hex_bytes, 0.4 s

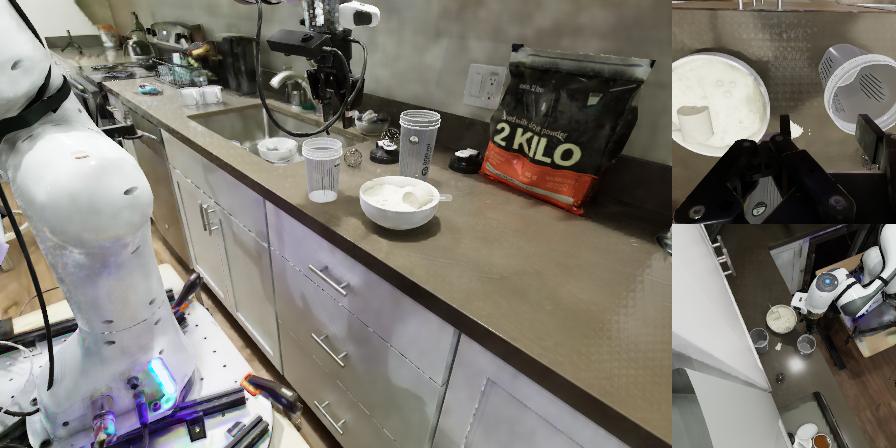R 4 209 755, 9 99 9, -66 -1 75, 56. Camera 411, 0 52 86, 100 0 0

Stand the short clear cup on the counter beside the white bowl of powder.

7CE82E8A17F77A38295D8
